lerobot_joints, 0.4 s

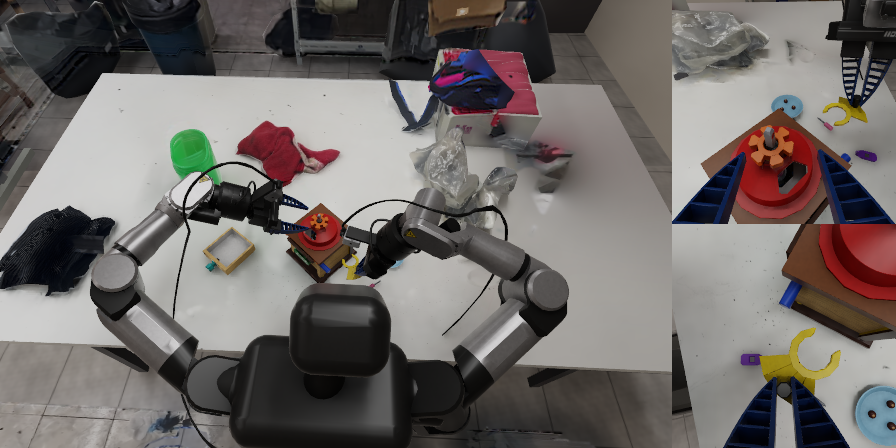R joints -92 -74 53 -114 63 -79 81, 321 -71 150, 3 44 -90, 97 -23 -8, 11. L joints -102 82 -90 -85 -10 -59 -10, 433 86 219, 7 -90 -43, -100 -9 1, 61. Camera -130 -32 1051, 55 3 -83, 5 -100 0
{"right_j1.pos": -91.9, "right_j2.pos": -73.8, "right_j3.pos": 52.5, "right_j4.pos": -113.8, "right_j5.pos": 63.3, "right_j6.pos": -79.5, "right_j7.pos": 80.9, "right_grip.pos": 11, "left_j1.pos": -101.9, "left_j2.pos": 81.6, "left_j3.pos": -89.7, "left_j4.pos": -85.3, "left_j5.pos": -9.6, "left_j6.pos": -59.2, "left_j7.pos": -9.6, "left_grip.pos": 60}

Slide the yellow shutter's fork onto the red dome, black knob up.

{"right_j1.pos": -98.2, "right_j2.pos": -71.2, "right_j3.pos": 57.9, "right_j4.pos": -106.7, "right_j5.pos": 60.4, "right_j6.pos": -79.1, "right_j7.pos": 74.3, "right_grip.pos": 0, "left_j1.pos": -98.8, "left_j2.pos": 84.5, "left_j3.pos": -88.8, "left_j4.pos": -88.5, "left_j5.pos": -6.6, "left_j6.pos": -56.5, "left_j7.pos": -6.5, "left_grip.pos": 61}
